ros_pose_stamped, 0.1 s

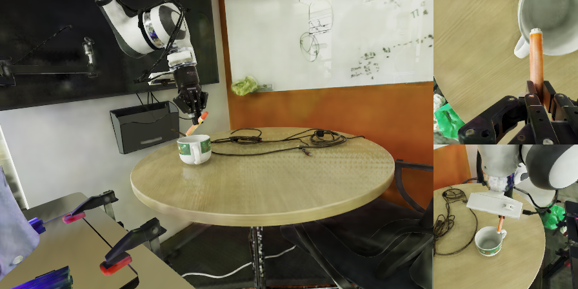R 537 133 163, 0 -19 -98, 100 4 0, 15. Camera 49 -448 275, 67 70 -25, 70 -71 -11
pose: {position: {x: 0.5374, y: 0.1334, z: 0.1627}, orientation: {x: 0.690, y: 0.717, z: -0.068, w: 0.067}}
gripper: {position: 0.0148}

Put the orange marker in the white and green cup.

pose: {position: {x: 0.5609, y: 0.1606, z: 0.1702}, orientation: {x: 0.711, y: 0.688, z: -0.107, w: 0.099}}
gripper: {position: 0.0004}
